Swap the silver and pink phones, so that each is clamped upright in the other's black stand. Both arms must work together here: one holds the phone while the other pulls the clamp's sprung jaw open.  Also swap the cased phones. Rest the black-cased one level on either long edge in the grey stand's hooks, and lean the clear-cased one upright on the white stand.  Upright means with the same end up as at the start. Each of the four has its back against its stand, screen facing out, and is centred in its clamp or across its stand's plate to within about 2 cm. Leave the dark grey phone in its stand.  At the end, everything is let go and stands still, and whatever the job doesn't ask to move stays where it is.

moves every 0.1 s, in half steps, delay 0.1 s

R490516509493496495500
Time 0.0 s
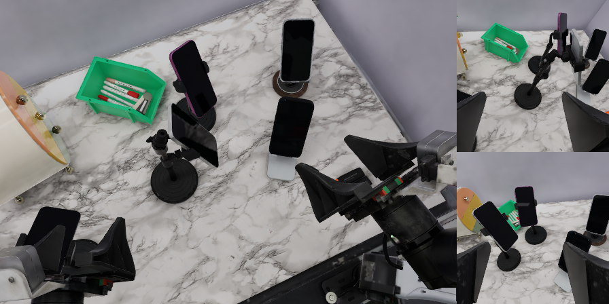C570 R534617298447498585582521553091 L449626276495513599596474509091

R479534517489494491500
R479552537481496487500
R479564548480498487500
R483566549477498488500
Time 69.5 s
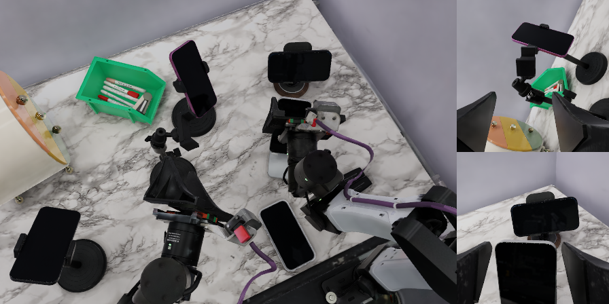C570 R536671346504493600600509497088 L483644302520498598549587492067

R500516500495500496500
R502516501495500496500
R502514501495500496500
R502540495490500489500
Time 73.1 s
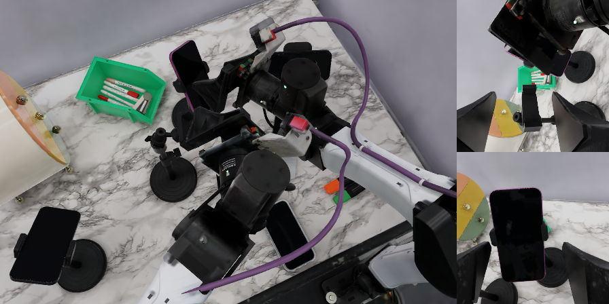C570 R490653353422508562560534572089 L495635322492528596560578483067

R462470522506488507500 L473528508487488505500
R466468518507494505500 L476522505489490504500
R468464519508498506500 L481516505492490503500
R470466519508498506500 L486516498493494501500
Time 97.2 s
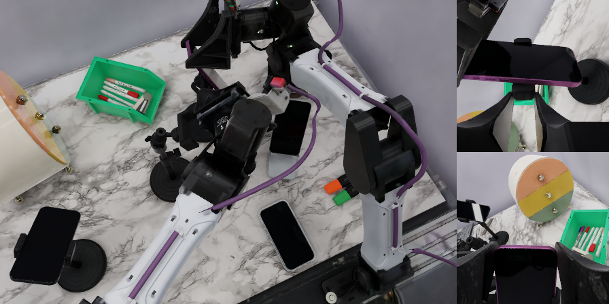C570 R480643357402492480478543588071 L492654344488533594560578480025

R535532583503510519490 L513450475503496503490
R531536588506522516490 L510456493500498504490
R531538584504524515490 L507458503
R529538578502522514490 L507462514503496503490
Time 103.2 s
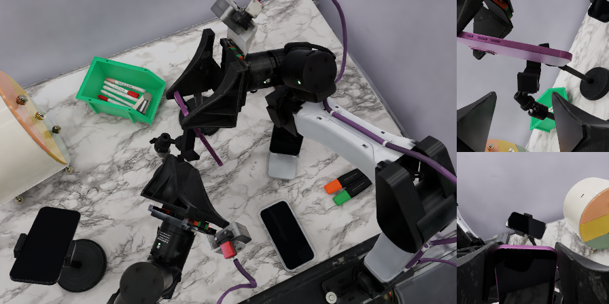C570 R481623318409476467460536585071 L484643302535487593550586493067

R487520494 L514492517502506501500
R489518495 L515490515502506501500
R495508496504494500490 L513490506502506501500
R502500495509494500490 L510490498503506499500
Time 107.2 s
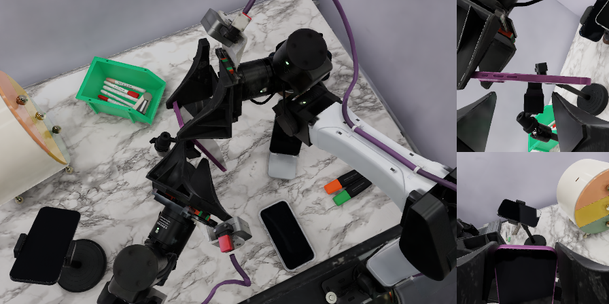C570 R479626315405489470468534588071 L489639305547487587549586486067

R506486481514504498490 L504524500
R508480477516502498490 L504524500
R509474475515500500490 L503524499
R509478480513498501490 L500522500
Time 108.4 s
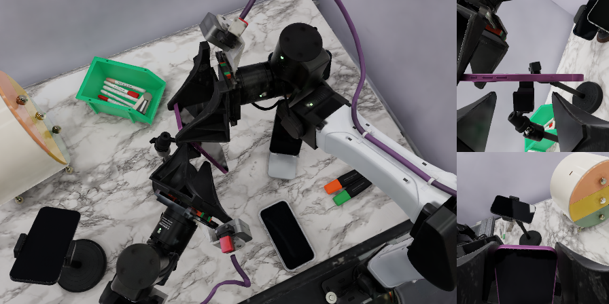C570 R479628315403495474474534590071 L489642305549489586548586484067

R509494484507496503490
R508494486507496503490
R508496486505496502490
R507498488504496502490
R504502491
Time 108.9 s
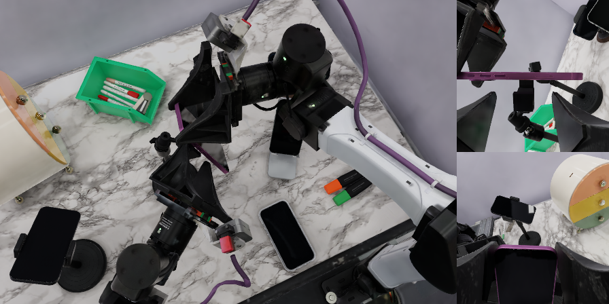C570 R480626314404494474473531591071 L489642305549489586548586484067

R502504495
R501506498
hold
hold
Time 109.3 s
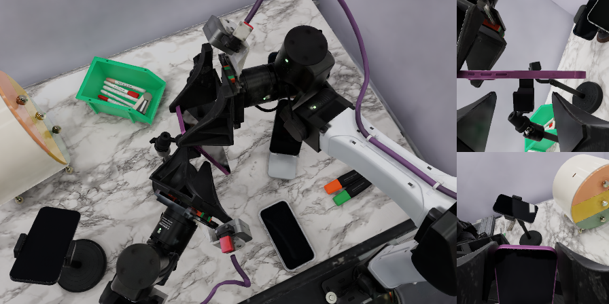C570 R480627313404494473472531591071 L489642305549489586548586484067

hold
hold
L498498499500498500460
L498498499500498500460
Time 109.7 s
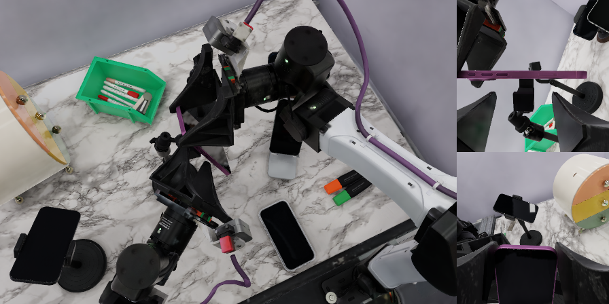C570 R480627313404494472472531591071 L489642305549489586548586484062

L498498499500498500460
L500498500499500502472
L500498500500500500476
L500500500499500502478
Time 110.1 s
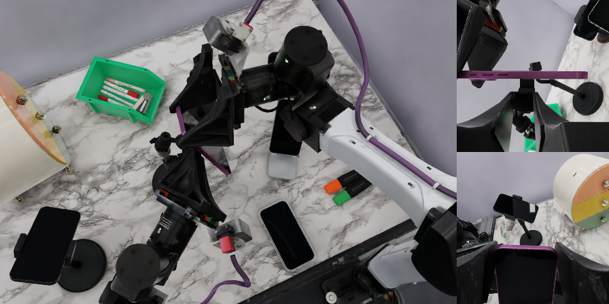C570 R480627313404494472472531591071 L489642305549488586548586484022

L500500500499500502478
L500500500499500502478
R489504504502498501490
R482508507502496501490
R478514510
R475518511501494498490
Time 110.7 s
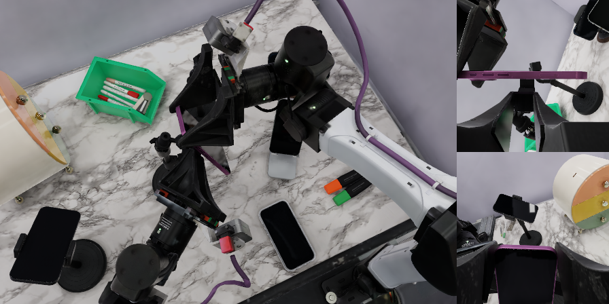C570 R480627313404494472472531591071 L489642305549489586548586484022

R478514510
R482504512
R482496512
R487494510502500501490
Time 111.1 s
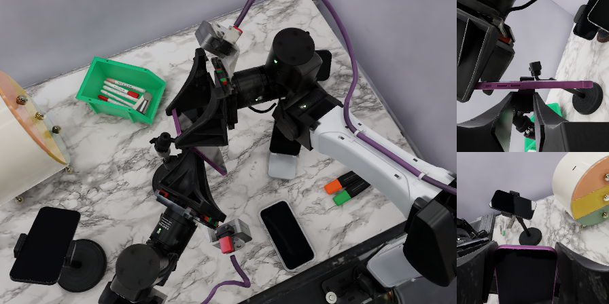C570 R478632314404495471471533590071 L489642305549489587548586484022

R494498508500500500490
R495496507
R495496507
R495496507
R496496505
R495496507
R496496505
R496496505
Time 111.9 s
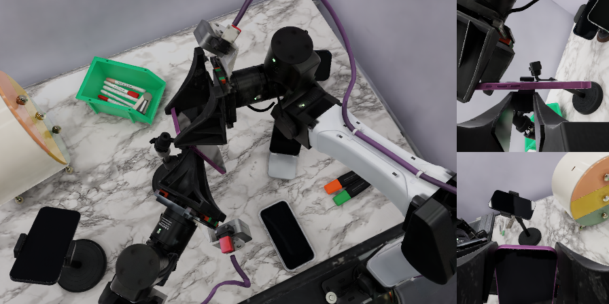C570 R478631315404495471471533590071 L489642305549489587548586484022

R496498505
R497500503
hold
hold
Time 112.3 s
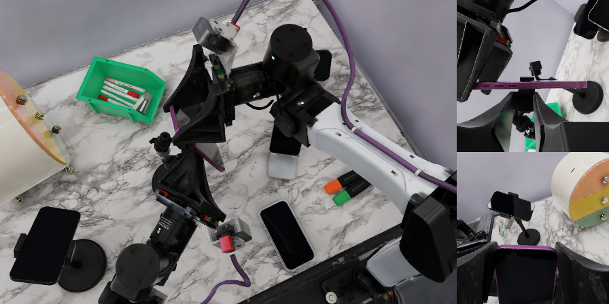C570 R477631315404495471471532590071 L489642305549489587548586484022

hold
R502512505502502501490 L501498498
R507520510507502503490 L503498499
R505522518507506503490 L506494496503502499490
R504524521507508503490 L507488494505504498490
R503528532507512503490 L510482491508506497490
R504530545511518505490 L515474487511508496490
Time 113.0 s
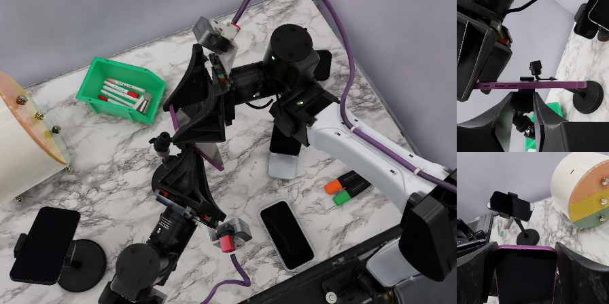C570 R477631315405495471470531590071 L489642305548489587548586484022

R505532563513526506490 L521464481513512495490
R506534581516534507490 L527454475516514494490
R507534597521542507490 L530450461516518494490
R509534613523548508490 L534448447518520493490
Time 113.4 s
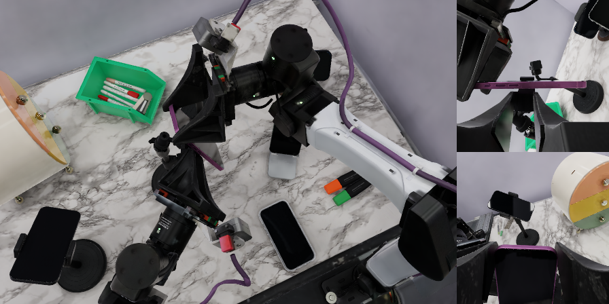C570 R477631315405494470470530591071 L489642305548489587548586484022

R511534614523548508490 L535448445518520493490
R509534613523548508490 L533450436518520493490
R509534613523548508490 L534450428518520493490
R510534611523548508490 L533450425518518493490
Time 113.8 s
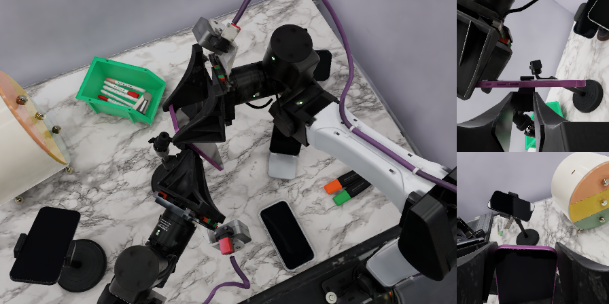C570 R477631315405494470470530590071 L489641304548489587548586484022

R509534613523548508490 L532450427518518493490
R509534613523548508490 L534450432518518493490
R509534613523548508490 L534450434518520493490
R509534613523548508490 L533452436518520493490
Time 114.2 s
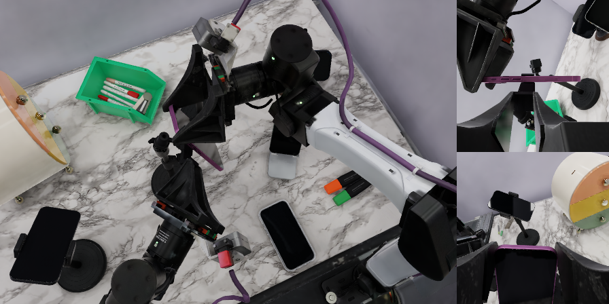C570 R477631315405494470469530590071 L488641300548489587548586484022

R509532613523548508490 L534450434518520493490
R509534613523548508490 L536452439518520493490
R509534613523550508490 L535452445518520493490
R509534613523550508490 L535454450518520493490
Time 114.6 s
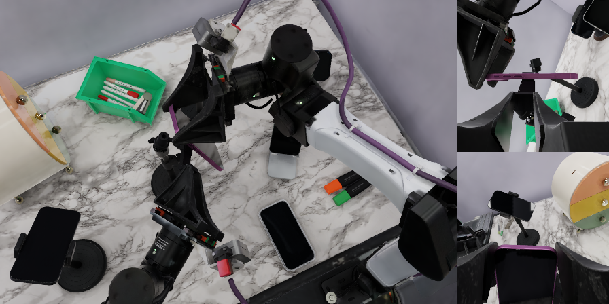C570 R477631315405494470469530590071 L488640297549489587548586484022

R509534613523550508490 L534454452518520493490
R509534613523550508490 L536454453518520493490
R509534613523548508490 L536454453518520493490
R509534613523550508490 L536454453518520493490
R509534613523550508490 L536454453518520493490
R509534613523550508490 L536454453518520493490
R506522614528558506490 L534454452518520493490
R505512614535566505490 L536454453518520493490
R506516614537570501490 L536454453518520493490
R506522614539574500490 L536454453518520493490
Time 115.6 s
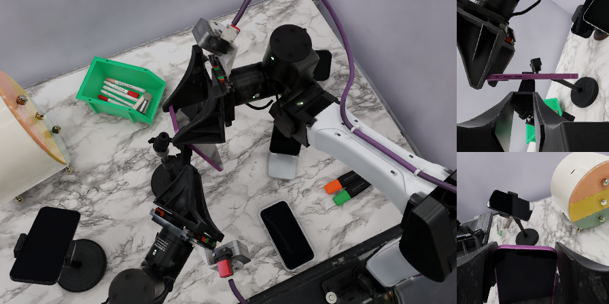C570 R477631315404496472472529592071 L488640297548489587548586484022

R509522618539576500490 L536454453519520491490
R512520621541576501490 L537454451519520491490
R514520622541576501490 L537452451519520491490
R516520623542576499490 L536452453519520491490
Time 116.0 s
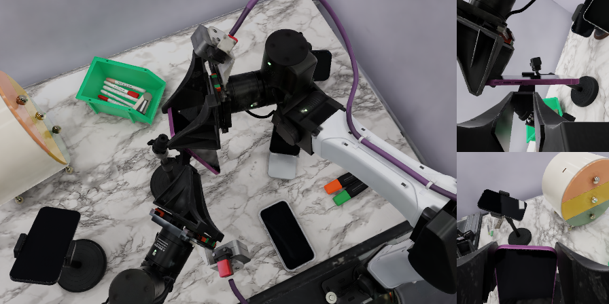C570 R476632314402499479480525595071 L488640297548490587548586484022

R518518624544578500490 L536452453519522491490
R519518624545578498490 L538452453519522491490
R521518625545576498490 L538452453519522491490
R522518623543576497490 L538452453519522491490
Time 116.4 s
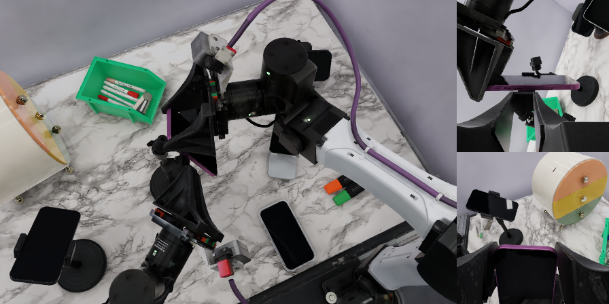C570 R475632314401501487487521597071 L488640297548490587548587484022

R526518625544576495490 L538452453519522491490
R528516626545576496490 L539452452519522491490
R529514627541570496490 L539452452519522491490
R530514625540564498490 L539450452519524491490
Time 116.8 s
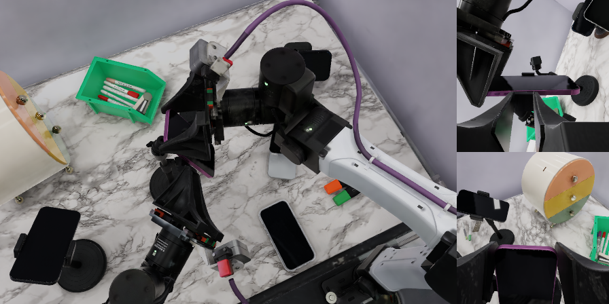C570 R474633313400503496497516599071 L488640297547490587548587484022

R533512624538560499490 L541436466525524489490
R533512624538560499490 L544422480530524487490
R531512619535556500490 L543426493527524488490
R529512613535554500490 L540430503527522488490
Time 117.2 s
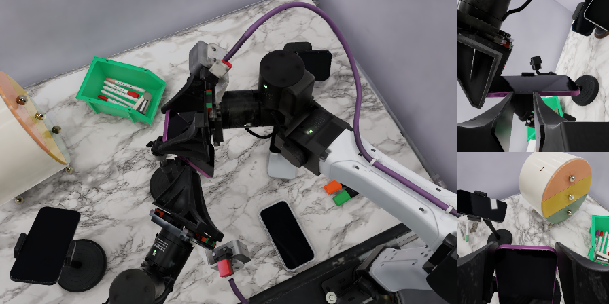C570 R474633313400504496497516599071 L488641298547490588548587484022

R523518591527546499490 L534442502522518490490
R519522572521536496490 L528450495519516491490
R515524555517528496490 L525454493517514490490
R513526541512524497490 L522462494515512491490
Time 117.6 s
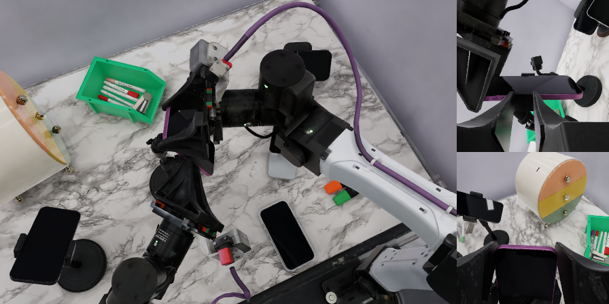C570 R474633315400504499499515599071 L488641301547490588547587485022

R512528532509520495490 L519466497514510493490
R509530524507516494490 L517470501512510492490
R510530517504514495490 L514474502511508494490
R508530512502512495490 L514476504510508493490
R507532505501508494490 L512480503510506493490
R507532499499506493490 L509482504507506494490
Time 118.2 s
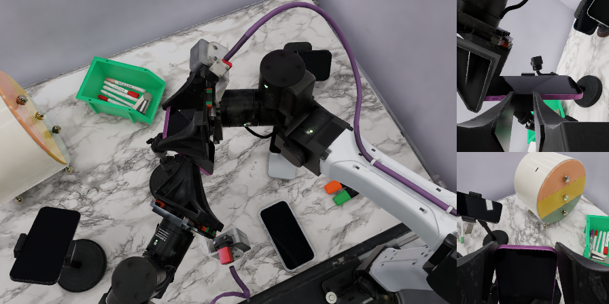C570 R474633315400504500500514599071 L488641301547490588547587484022

R507534494499504493490 L508486506507504494490
R507534494497504492490 L508486506507504494490
R509534495497504492490 L511486505507504494490
R509534495497504492490 L511486505507504494490
R509534495497504492490 L511486505507504494490
R509534495497504492490 L511486505507504494490
R509534495497504492490 L511486505507504494490
R507534494496502494490 L509486504507504494490
R506532492496500494490 L507486503504504495490
R503532493494500493490 L507486503504504495490
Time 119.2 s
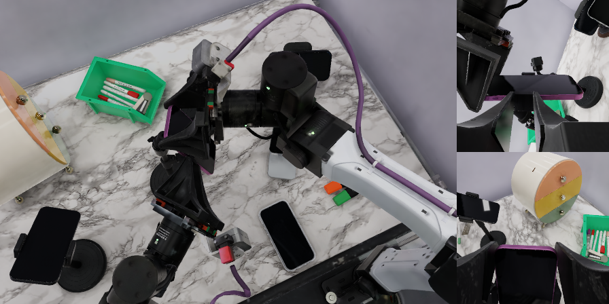C570 R474633315400503502503513599071 L488641302547490588547587485022

R501532492494498493490 L508486501504504495490
R499534493492496492490 L506486501505504493490
R500532491492496492490 L505486502505504493490
R500526496494498493490 L504492502502502496490
R500518500495500496490 L500500500500500500490
R500518500495498496490 L501500498500500500522
R500518500495498496490 L500500500500500500522
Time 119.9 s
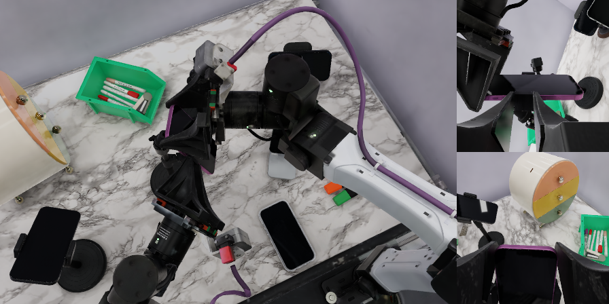C570 R475633316400503504504513599071 L488641302547490587547587485022

R501518498495498496490 L500500500500500500521
R500518500495498496490 L500500500
R500518500495498496490
R500518500495498496490
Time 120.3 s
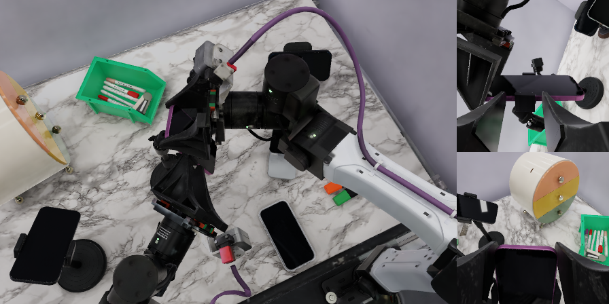C570 R475633316400503503504513599071 L488641302547489587547587485043

R500518500495500496490
R500518500 L492508483
R500518500 L481514468497500501500
R499504502500492500490 L476520456
R497488503504486502490 L472522450495500502500
R495484502503486503490 L480516461
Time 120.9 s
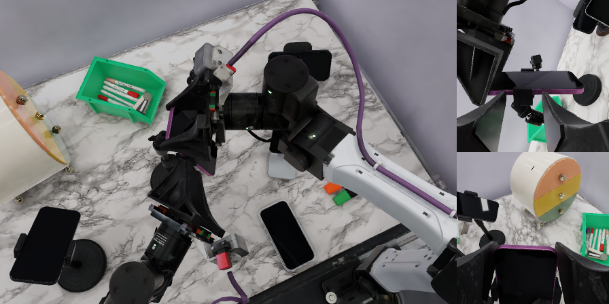C570 R475634315400504502503513599071 L487642299547490587546587485043

R493482501503482503490 L485518469
R492482499503480503490 L485524474
R491482500503478503490 L491524481495500502500
R492482499501478503490 L495516487497500501500
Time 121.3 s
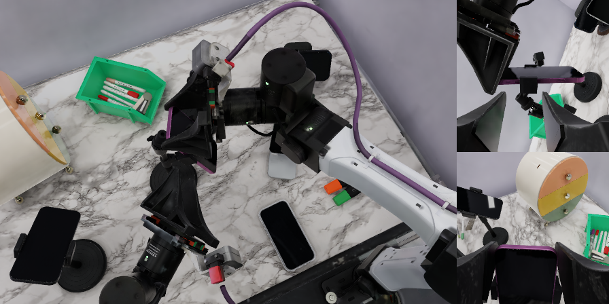C570 R475635316400504496496514599071 L485641295547489587547587486043

R493482497501480503490 L497508492
R493482497501480503490 L496508494
R492482499501480503490 L494508493
R491482500501480503490 L496508494
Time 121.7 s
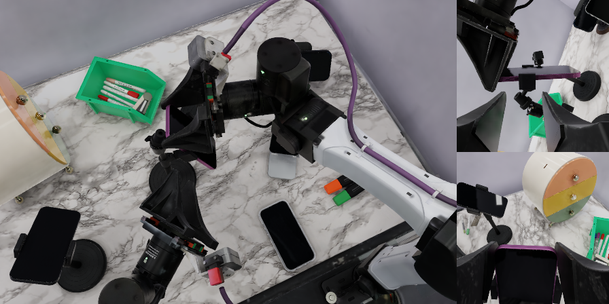C570 R474635316401504488489514598071 L485641295547489587547587486043

R492482503501484503490 L496510494
R493482497499488502490 L496508494
R494484493499494502490 L496508494
R495482491 L496510494
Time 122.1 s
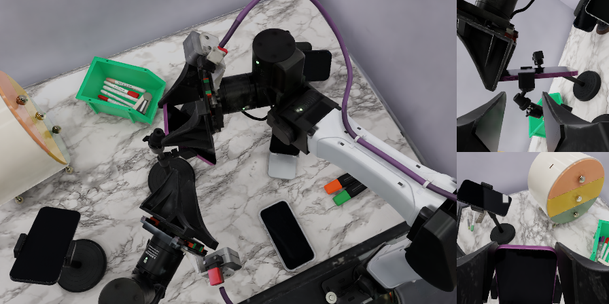C570 R473635317402504482483514598071 L485641295547489587547587486043

R498482495 L496508494
R499482497 L496508494
R497484497 L497504497
R497484497
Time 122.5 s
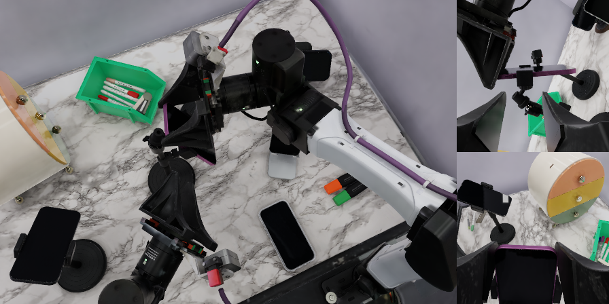C570 R473635317402504482483514598071 L484642294547490587547587485043

R499484497
R499482497
R497484497
R499484497
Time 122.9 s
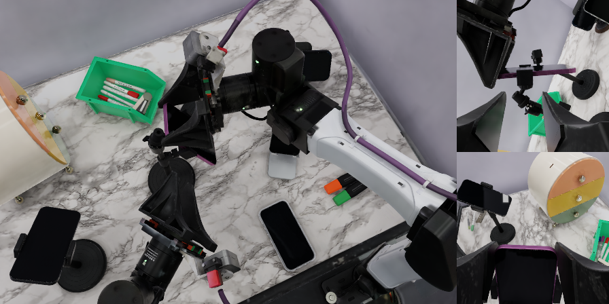C570 R473635317402504482483514597071 L484642294547490587547587485043

R499484497
R500484496
R500484496
R500484496
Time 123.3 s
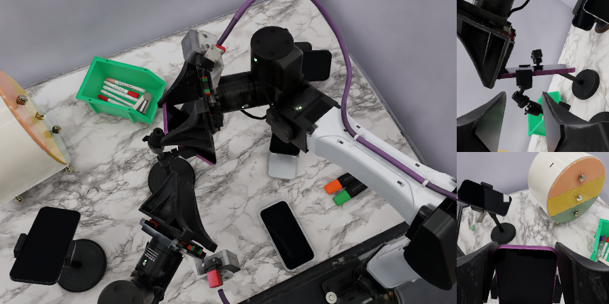C570 R473635317402504482483515597071 L484642294547490587547587485043

R500484496
R500484496
R500486496
R500486496
R499486497
R501486498505498504490
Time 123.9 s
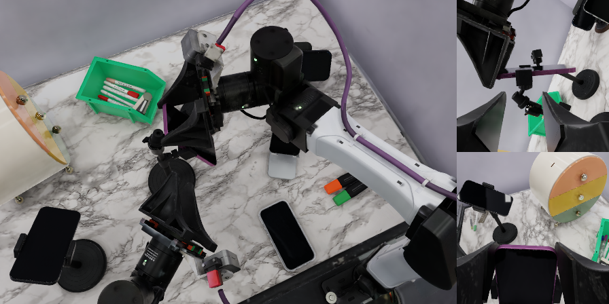C570 R473635317402504481482517597071 L484642294547490587547587485043

R500486500505500504490
R500486500505500504490
R499488502507500505490
R499488502507502505490
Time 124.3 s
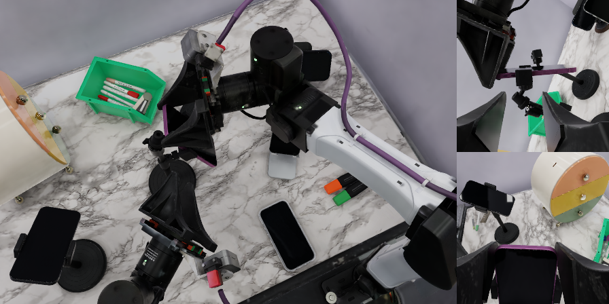C570 R473635316402504481482517597071 L484642294547490587547587485043

R499488502507502505490
R499488502507502505490
R498490504507502503490
R500490504507502503490
R500490504505502502490
R500490504505502502490
R500508504501502498490
R502524505494502493490
R500522504494502493519
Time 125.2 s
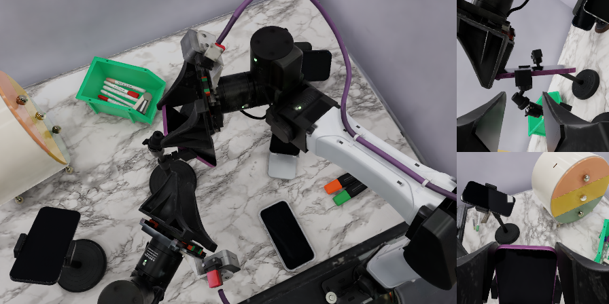C570 R473634316402504480481517597071 L484642294547490587547587485043

R500522504494502493519
R500522504494502493519
R503530503492502492500
R504540502490502489500
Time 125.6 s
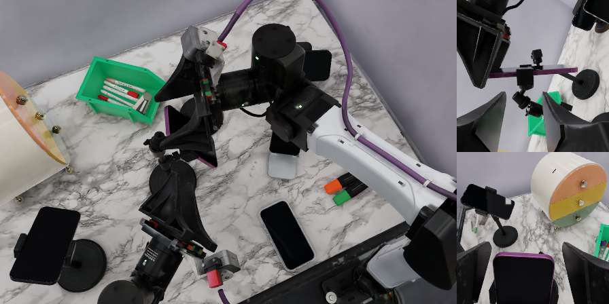C570 R473632317402502480481514597089 L484642294547490587547587485043

R504542502488502488500
R504540502488502488500
R523538502488500488500
R541532501488498488500
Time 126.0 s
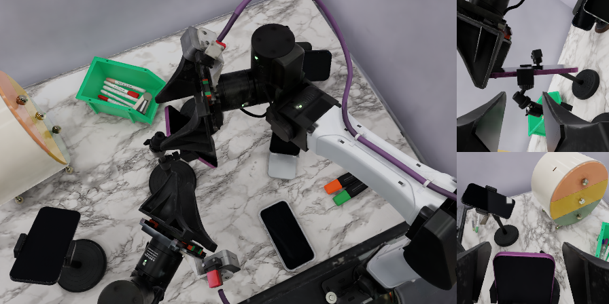C570 R473634316402504480481517597089 L484642294547490587547587485043

R555518505491498491500
R564494509
R571474512502506501500
R574472515506512501500
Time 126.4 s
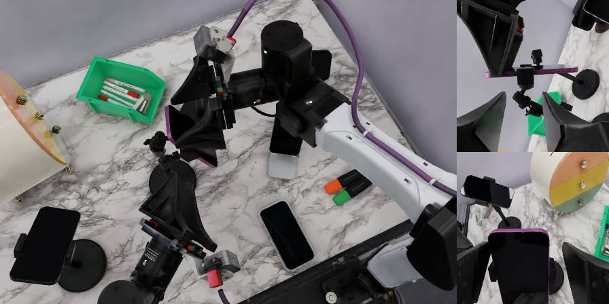C570 R481636319402507482484523596089 L484642294547490587547587485043

R564480519510526502500
R552490521514536502500
R542506519515546500500
R541510527519556502500
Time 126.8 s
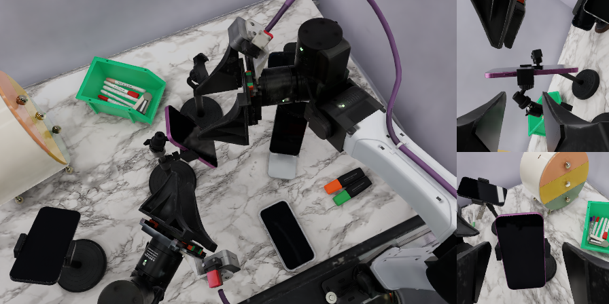C570 R490634321400508496497519598089 L484642294547490587547587485043

R544510528521560503500
R548510530521562503500
R549510533523564503500
R551514533523564503500
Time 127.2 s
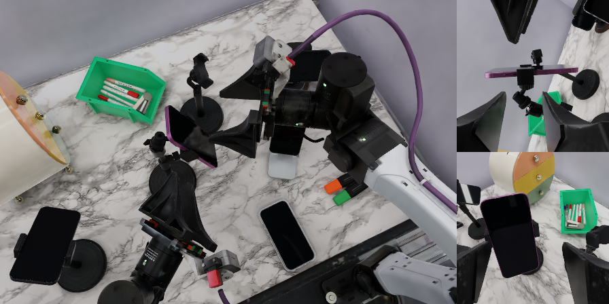C570 R497637322403509523524513596089 L484642294547490587547587485043

R554518537521566503500
R559518539520566504500
R561518540522566505500
R566518540522566505500
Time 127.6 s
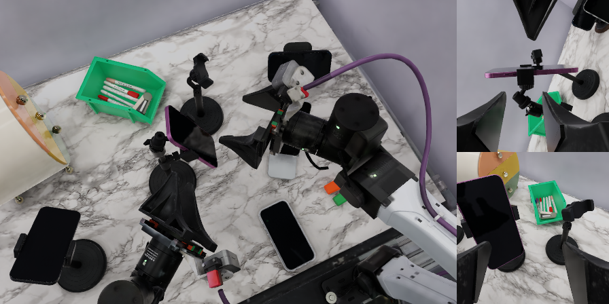C570 R503642323412508546547507588089 L484642294547490587547587485043

R566516538521568507500
R569512537522568510500
R570510535522570510500
R572510534521570512500
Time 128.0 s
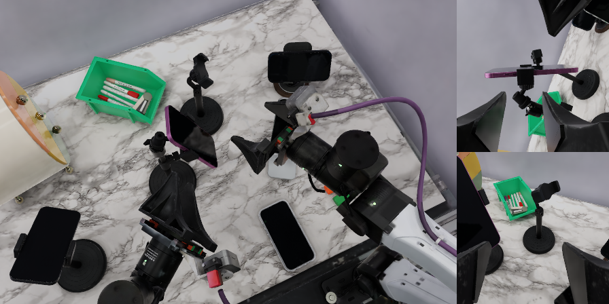C570 R512650325430505572572501570089 L484642294547490587547587485043

R572514534520572509500
R574522535518572508500
R576520531516572509500
R575518529516572509500
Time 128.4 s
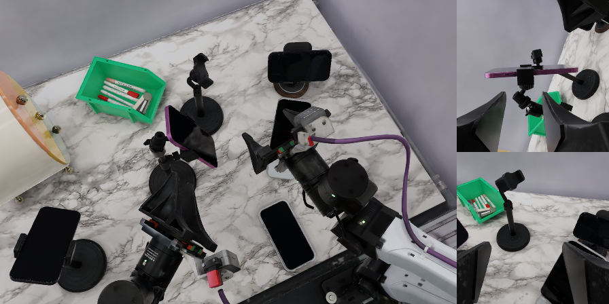C570 R518656327450501587587497550089 L484642294547490587547587485043

R575514524516572509500
R574510520517572512500
R575510518517572512500
R574512515515570511500
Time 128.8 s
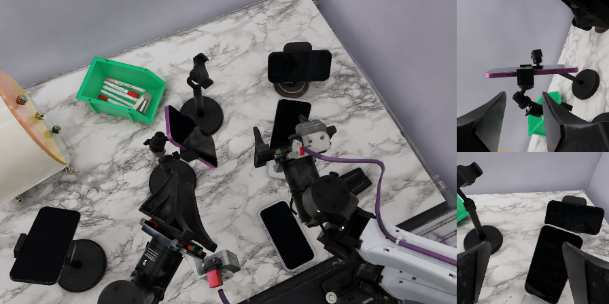C570 R525662329477497597597493522089 L484642294547490587547587485043

R561502516515566515500
R548492519514562517500
R536496522511552514500
R527498527510544513500
